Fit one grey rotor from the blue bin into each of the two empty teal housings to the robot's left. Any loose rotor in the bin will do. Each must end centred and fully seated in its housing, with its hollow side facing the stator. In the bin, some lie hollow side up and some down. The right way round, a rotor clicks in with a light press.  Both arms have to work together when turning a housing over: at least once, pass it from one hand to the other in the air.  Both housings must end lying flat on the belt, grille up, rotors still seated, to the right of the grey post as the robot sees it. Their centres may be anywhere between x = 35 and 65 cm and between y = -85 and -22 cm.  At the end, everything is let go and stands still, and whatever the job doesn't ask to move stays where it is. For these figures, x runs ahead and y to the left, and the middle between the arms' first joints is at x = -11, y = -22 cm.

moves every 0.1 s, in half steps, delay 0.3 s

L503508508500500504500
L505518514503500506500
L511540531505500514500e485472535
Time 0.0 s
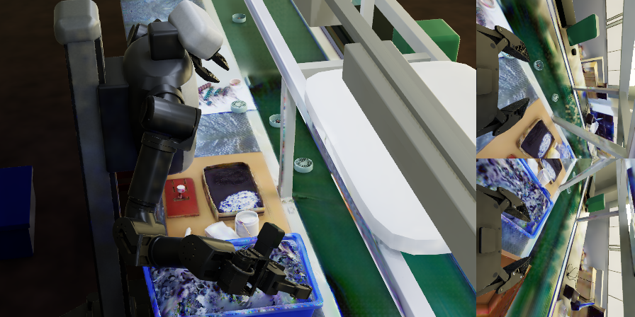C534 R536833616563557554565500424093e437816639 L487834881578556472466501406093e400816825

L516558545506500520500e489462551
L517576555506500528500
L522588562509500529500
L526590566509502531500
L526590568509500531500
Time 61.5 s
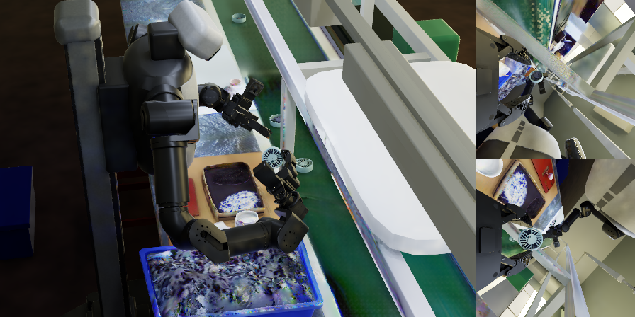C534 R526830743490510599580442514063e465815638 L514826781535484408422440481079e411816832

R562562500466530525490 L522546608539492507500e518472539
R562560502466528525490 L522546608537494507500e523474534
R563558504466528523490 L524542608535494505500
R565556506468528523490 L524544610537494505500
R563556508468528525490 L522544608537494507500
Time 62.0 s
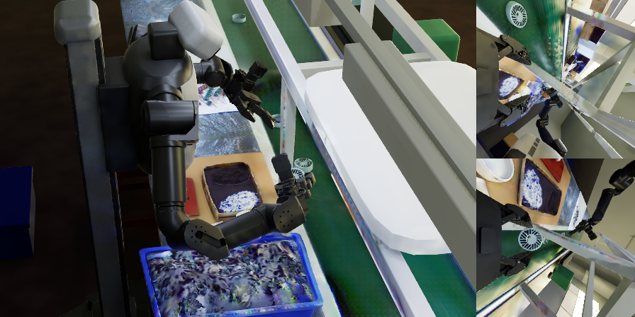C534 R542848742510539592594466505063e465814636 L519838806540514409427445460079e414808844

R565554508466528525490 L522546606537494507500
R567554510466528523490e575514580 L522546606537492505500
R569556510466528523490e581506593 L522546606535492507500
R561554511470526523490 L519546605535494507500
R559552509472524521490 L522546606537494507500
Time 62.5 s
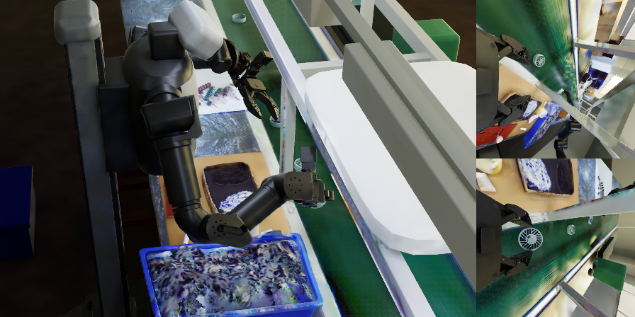C534 R558866741519570569598488485063e478816647 L525850834543545422432459439079e421800852

R539552507483514514490 L522546606537494507500
R521550506493506507490 L521544605537494507500
R506544497496504502490 L521546605535494507500e544500500
R500528500 L521546605535494505500e550504496
R500514500 L522540588530494503500
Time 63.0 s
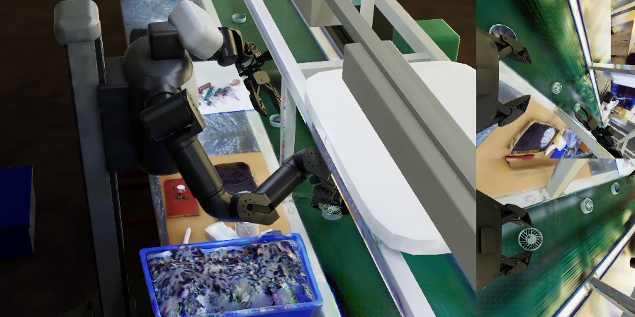C534 R572882742517586547594500467063e494815666 L530864865543573447439480423079e431795856

R500506498 L519536579527494506500
R500504498 L513524553518496504500
R500504498 L511514531510498501500
R500504498 L505508514
R500504498 L502504504
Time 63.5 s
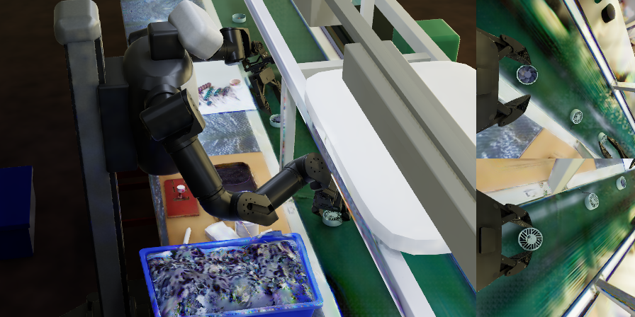C534 R572885743517586547594500467063e493816668 L534874887541586470443499418079e441795856

R500504498
R500504498
R500504498
R500504498
R500504498
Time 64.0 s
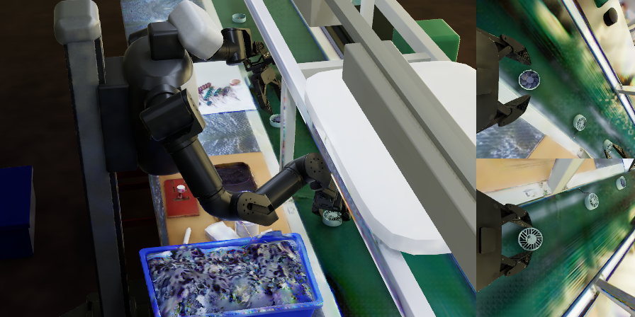C534 R572885743517586547594500467063e493816668 L535875889541587472443500418079e444795855

R500504498
R498504498
R498504498
R498504498
R498504498
R498504498
R498504498 L500512500
R498504498 L500524500
R498504498 L500540498
R498504498 L500546498
R498504496 L498540498
R498504498 L498530500
R498504498 L500516500
R498504498 L500506498
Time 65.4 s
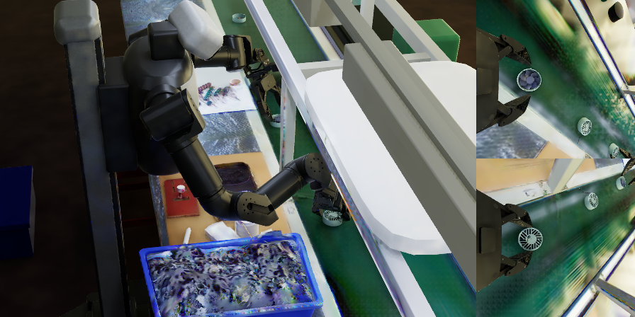C534 R572885743517586547594500467063e494816668 L535883889541587472443500418079e447797853

R498504498
R498504498
R498504498
R498504498
R498504498
R498504498
R498504498
R498504498
R498504498
R498504498
R498504498
R498504498498500502518 L500500502500500500475
R498504498498500502518 L500500502500500500475
R500498500500500500514 L502498500500500500479
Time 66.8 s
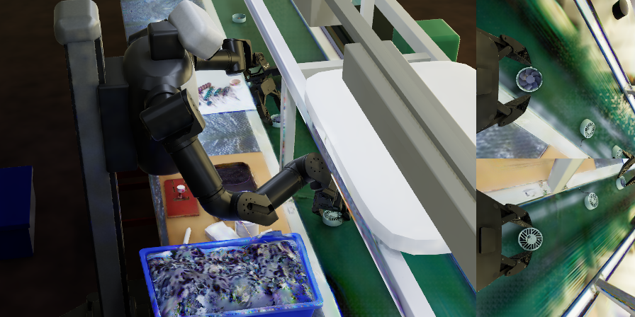C534 R572885743517586547594500467063e493816668 L535886889541587472443500418079e449798852

R502492504502498498506 L502500498500500500489
R502494502 L500500498500500500489
L498502500500500500489
hold
hold
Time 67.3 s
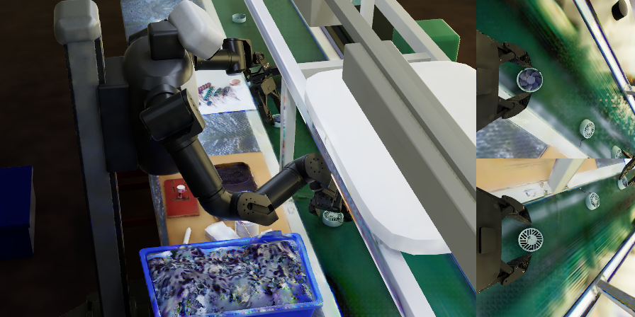C534 R571886743517587547594500467080e493816668 L535886889541586472443500418065e449797852

R502484500 L500484500
R502470500 L500468500
R496442500504496496500 L499446484496502498490
R486424501509492493500 L495436466490502499490
R464424499521482484500 L488440433478506496490
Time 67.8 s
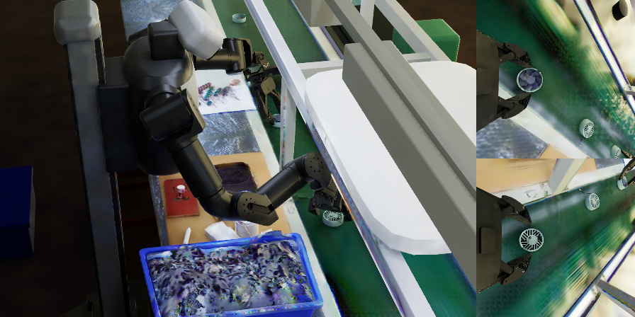C534 R571883742516587547594500467080e492816665 L535883889541587472444500417065e446797853

R443434495530474477500 L483446405469508493490
R429444488532472475500 L476452394465506495490
R430444486534472475500 L476450390465506495490
R429440488534472475500 L476450390465508493490
R432444484534474475500 L476450388465508493490e458528480
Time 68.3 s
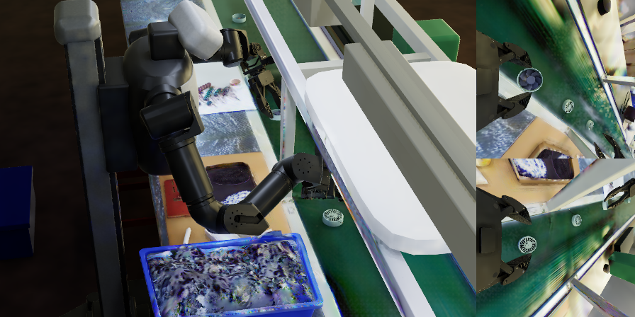C534 R563865743519575564598491482080e484816653 L533870873543578455441486420065e436796856

R430442486534472475500 L476452388463508493490e461536471
R434446482532472477500 L480448385461506491490
R434446484532472477500e457498486 L480448387463506491490
R434446486532472475500e466506499 L478448386463506493490
R435444490534472475500 L478448386463506493490
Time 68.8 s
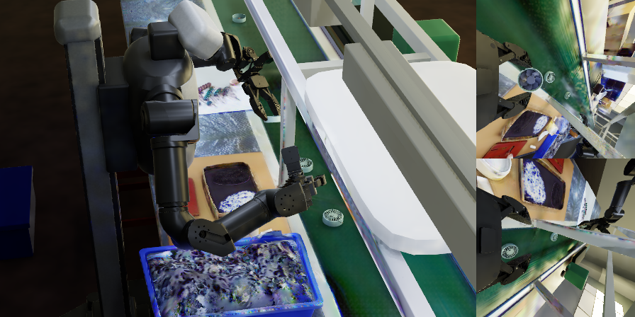C534 R545847742512545589595468503080e465815638 L527857844543556429435465433065e425801852

R439442489534472477500 L478448388463508493490
R439442491534472477500 L478448388463508493490
R439440493536472475500 L478448388463506491490
R437440496536472475500 L478448386461506491490
R437438496534472475500 L476450386461506493490
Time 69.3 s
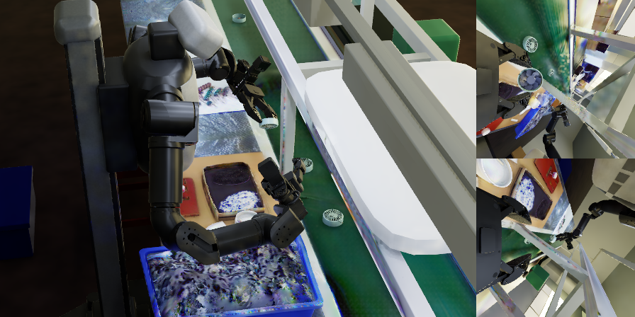C534 R525828739490511599579441515080e461816638 L521842812541523412428448453065e417810842

R444444497530474477500 L476450386463508493490
R450450498528476479500 L476450384463508493490e487540421
R466466499519482486500 L478448384461508493490e488540415
R480480502511490493500 L478446384459508494490
R490490501506496497500e501506512 L478446384461508493490
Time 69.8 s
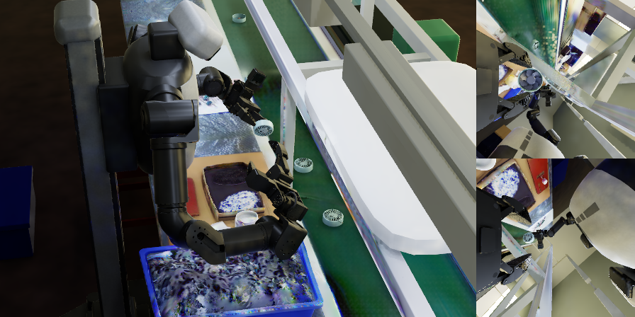C534 R509813737465487593560421511080e465819644 L516829783536490407423441476065e412819826

R496498502 L478446384461506493490
L478450394465506493490
L479456403467506495490e490506459
L484468433478504496490e495500490
L486486455488506499490
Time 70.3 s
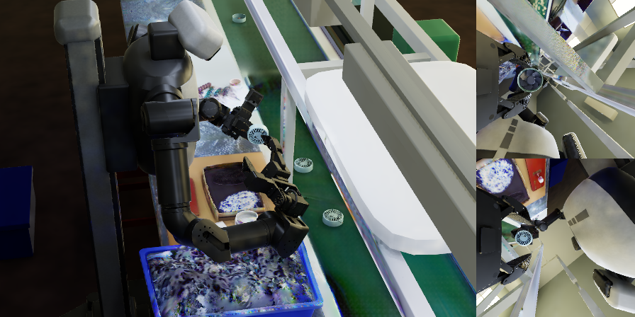C534 R507810737461484591557418510080e467820646 L511816755530458414419442501065e409826808

L494494480494502499490
L499496494
Le501498510
Le501498510
hold
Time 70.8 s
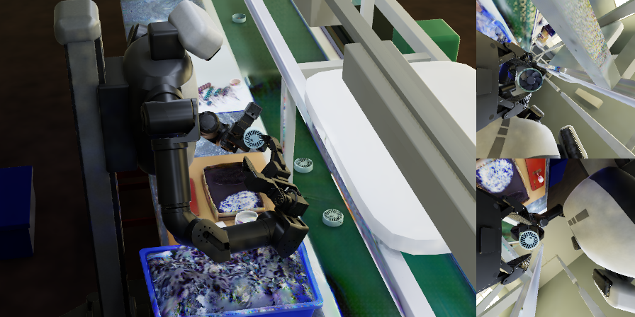C534 R507810737461484590557418510080e467820646 L509811745527448419418444509065e408826803

hold
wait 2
R503500512
R504502524
R506502540
R507504552
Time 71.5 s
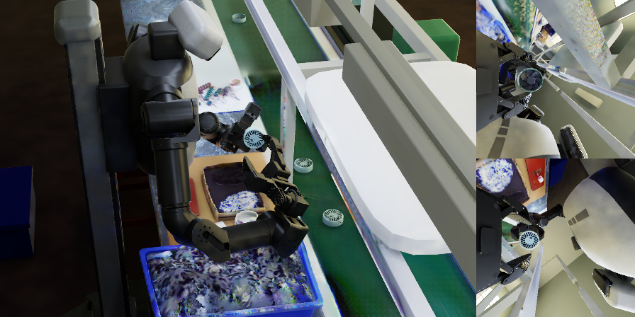C534 R507810738461484590557418510080e467820647 L509811745527447419418444509065e408826804

R506502546
R503500534
R501500516
R501500506
hold
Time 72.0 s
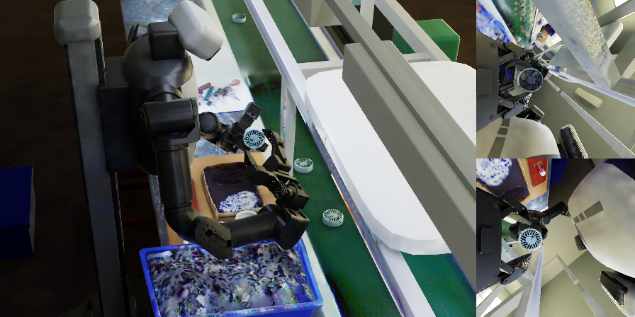C534 R508811748461484591557418510080e468823654 L509811745527447419417444509065e408826804

hold
hold
R500500500500500500474
R500500500500500500474
R500500500500500500479
R500500500500500500490
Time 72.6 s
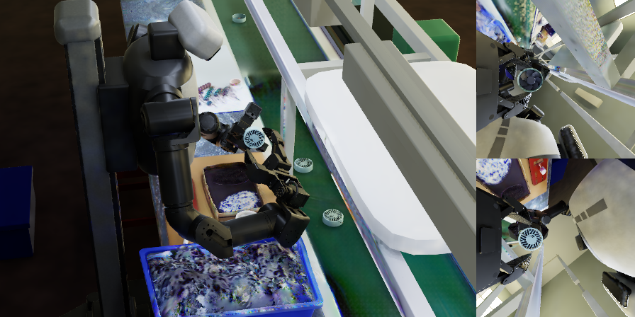C534 R508811749461483590557418510078e469823655 L509811745527447419418444509065e408826804

R500500500500500500490
R500500500500500500490
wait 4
L500500498500500500516
L500500498500500500516
L500500500500500500513
L500498500500500500506
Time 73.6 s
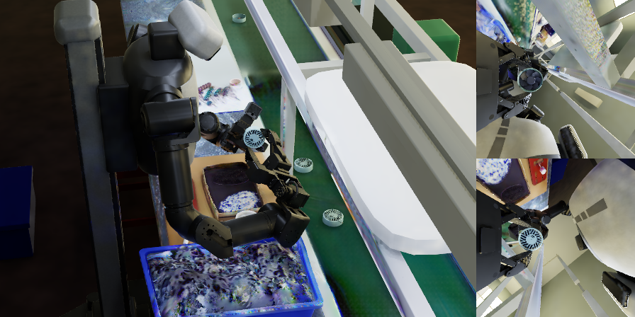C534 R508811749461483590557418510065e469823655 L509811745527447419417444509067e408826805

hold
hold
hold
hold
R501498484 L499502514
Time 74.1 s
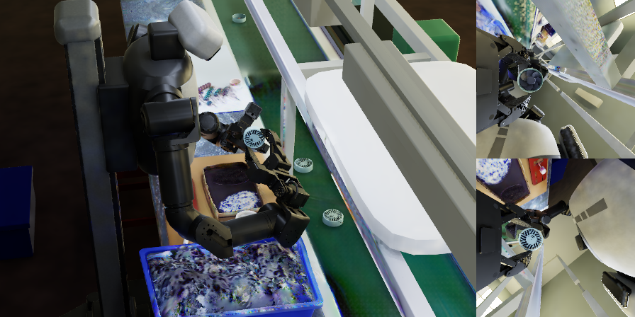C534 R508811749461483590557419510065e468823654 L509811745527448419417444509080e409826806

R499496470 L501504528
R513506465492506505490 L502510564e505490552
R527516465485512509490 L504514590e508486566
R551532465476522518490 L505520602
R565542468468528525490 L505518602
R573546465464532527490 L505514576
R573546465464532527490 L504510548
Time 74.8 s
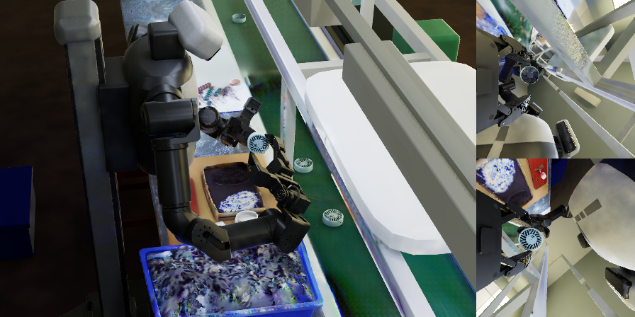C534 R514814741470490595564425513065e466820646 L508812761526447420417444510080e409824814

R571550465462532527490 L502504522
R569552468462530527490e485476465 L503502510
R568554470464530525490e494482476
R570556470466530525490
R568562470466528525490
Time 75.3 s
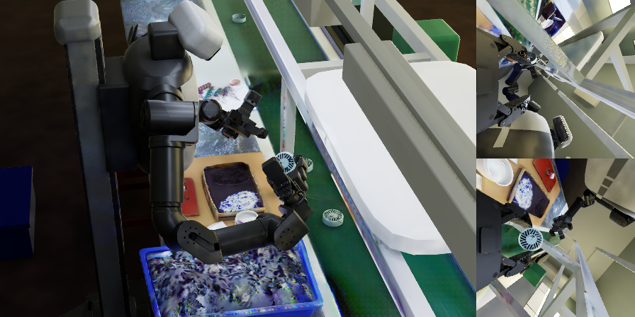C534 R534828733498520598586450512065e462813634 L509814772527448419418444509080e411822820

R568562472466528523490
R566566476466528523490
R564568476468526523490
R564572478470526523490
R566576478468526523490e560512543
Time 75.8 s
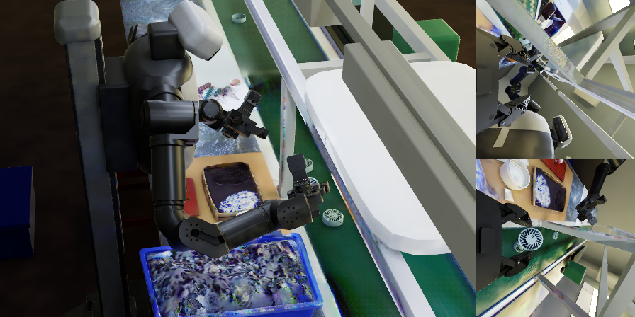C534 R553847724515552584597475498065e467810632 L509814772527448419418444509080e411822820

R564576480470526525490
R567574484472526525490
R563574482472524523490
R557570485472522521490
R537564493481514514490
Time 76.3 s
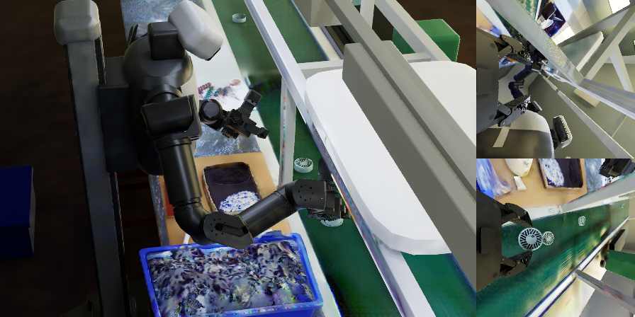C534 R570868716519577560597494477065e481811641 L509814772527448419418444509080e411822820

R520558500493506507490
R506546497
R500532500
R500514502
R498506502
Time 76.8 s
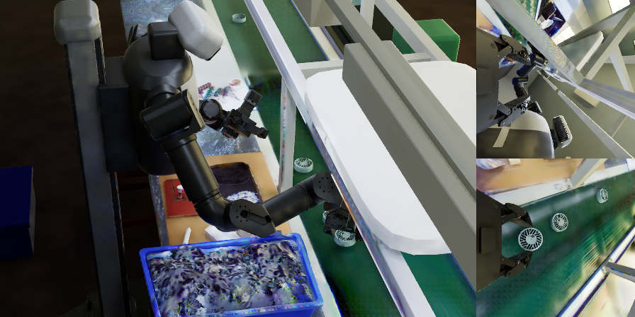C534 R578883714516587547594501466065e492811651 L509814772527448419418444509080e411822820

hold
hold
R498502502500500500516
R498502502500500500516
R498502500500500500513
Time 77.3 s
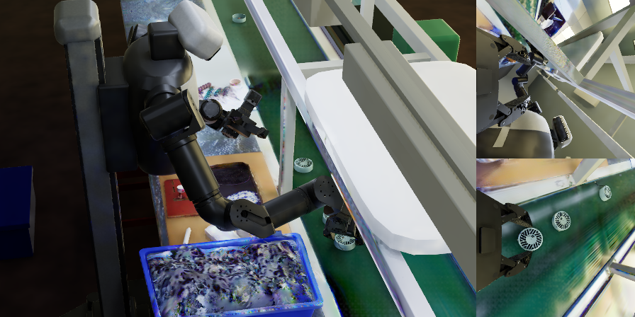C534 R578885714516587547594501466065e492811652 L509814772527447419418444509080e411822820

R498500500500500500506
hold
hold
hold
hold
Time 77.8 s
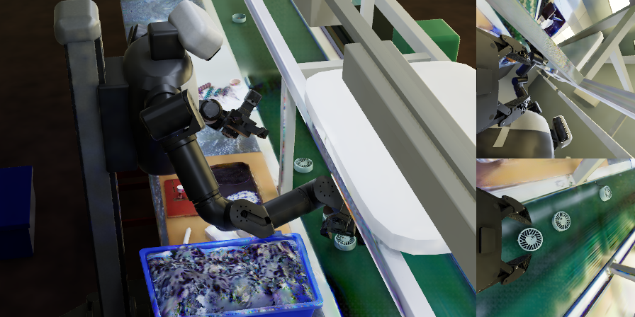C534 R578885714516587547594501467080e492811652 L509814772527447419418444509080e411822820

R500486500502500498500
R502474500504500498500
R497454484514500495500
R491440471522500494500
R483448445523502492500
R478458434527500490500
R481478441520502494500
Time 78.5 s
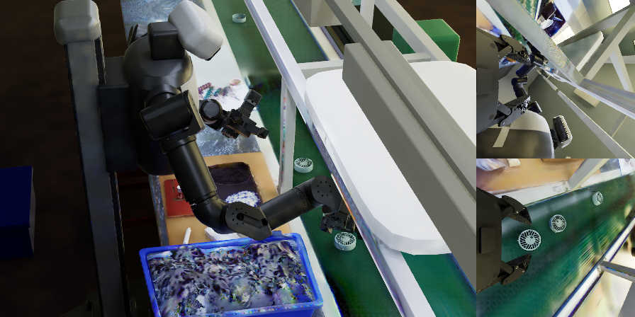C534 R577878713518583553594500467080e489811648 L509814772527447419418444509080e411822820

R486490457512502497500
R493492487506500497500
R497500492
hold
hold
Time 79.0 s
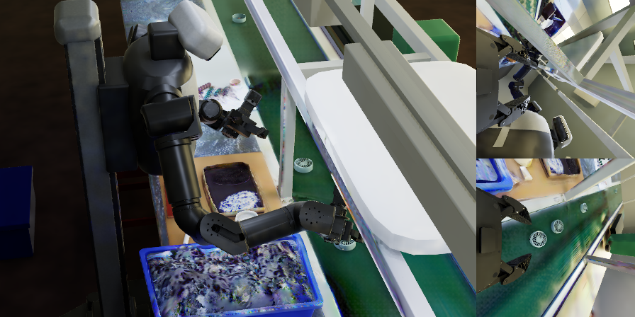C534 R574870702524571566594500466080e477811637 L509814772527447419418444509080e411822820

hold
hold
hold
hold
hold
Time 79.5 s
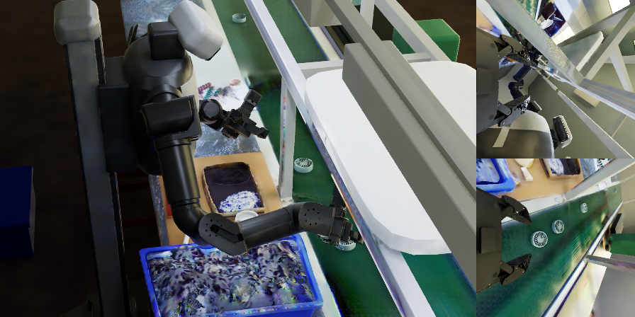C534 R574870702524571566594500466080e477811637 L509814772527447419418444509080e411822820

hold
hold
hold
hold
hold
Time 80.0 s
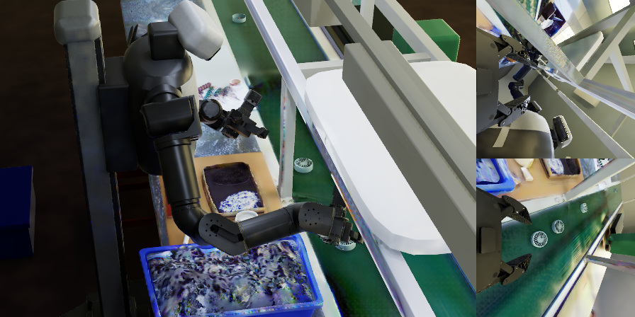C534 R574870702524571566594500466080e477811637 L509814772527447419418444509080e411822820

hold
hold
hold
hold
hold
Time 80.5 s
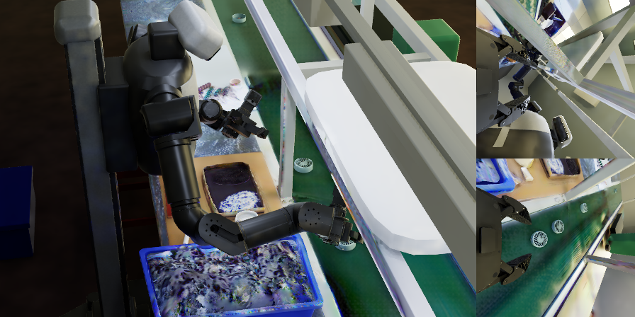C534 R574870702524571566594500466080e477811637 L509814772527447419418444509080e411822820

done
